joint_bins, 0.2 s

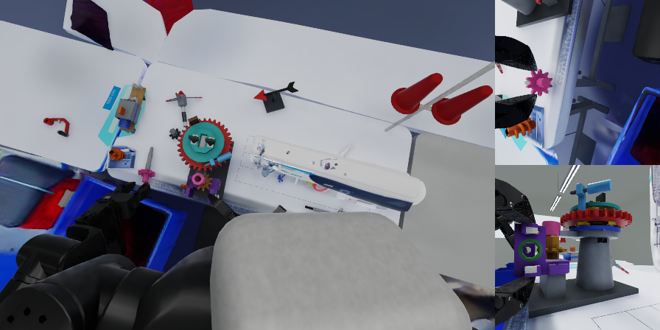R joints 18 -19 53 -96 -80 3 24, 179 187 94, 48 88 0, 0 0 -100, 77. L joints -101 152 -141 -142 -119 -32 -17, 158 427 72, 52 12 -85, -22 98 0, 36. Camera 149 58 863, 20 5 -98, 24 -97 0

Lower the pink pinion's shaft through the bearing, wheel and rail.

125 128 132 130 127 125 127 173 128 128 128 128 128 128 128 103
